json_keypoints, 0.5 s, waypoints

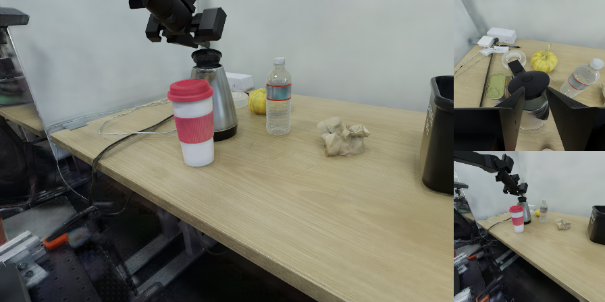R 544 174 239, 76 25 -60, 32 -95 0, 30. Camera 114 -387 305, 59 68 -45, 73 -68 -7
{"arm": {"points": [453.1, 144.3, 311.7, 536.3, 197.9, 239.4, 551.9, 150.8, 239.6]}}

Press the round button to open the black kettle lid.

{"arm": {"points": [429.5, 127.0, 344.8, 502.6, 207.6, 271.6, 536.5, 107.5, 271.6]}}
